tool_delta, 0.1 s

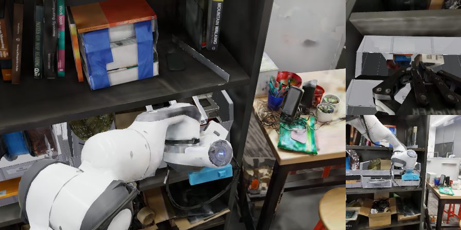R 62 911 843, -17 68 71, -97 1 -24, 13. Camera 1013, 0 67 74, 100 0 0

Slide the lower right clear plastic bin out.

R502504501499500501499
